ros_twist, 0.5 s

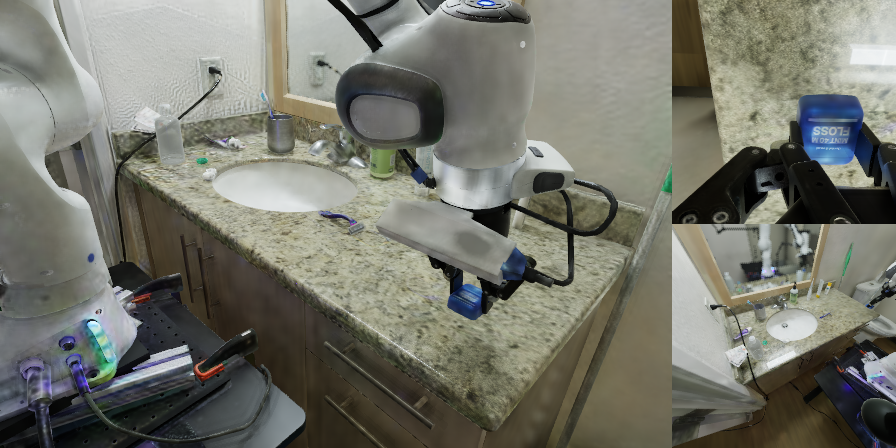R 359 -412 66, 26 -1 -97, 4 100 0, 41. Camera -88 -580 388, 66 61 -45, 68 -73 2

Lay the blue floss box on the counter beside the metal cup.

twist: {linear: {x: 0.004, y: 0.018, z: 0.001}, angular: {x: 0.00, y: 0.00, z: 0.00}}
gripper: {position: 0.001}
